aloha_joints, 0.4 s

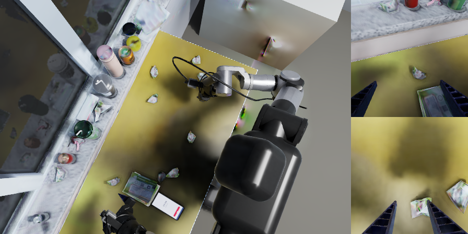R joints 6 -49 2 -123 -43 76 -78, 296 -339 74, 36 7 -93, 19 -98 0, 50. L joints -2 29 22 -125 46 74 101, 435 318 223, 77 -21 -61, -26 -97 1, 103. Camera 253 53 1429, 7 -16 -98, -91 -41 0
[-0.043, 0.504, 0.391, -2.184, 0.808, 1.288, 1.766, 1.00, 0.113, -0.854, 0.036, -2.146, -0.742, 1.335, -1.366, 0.48]

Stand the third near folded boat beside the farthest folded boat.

[-0.043, 0.504, 0.391, -2.184, 0.808, 1.288, 1.766, 1.00, 0.221, -0.897, -0.028, -2.177, -0.800, 1.288, -1.433, 0.48]
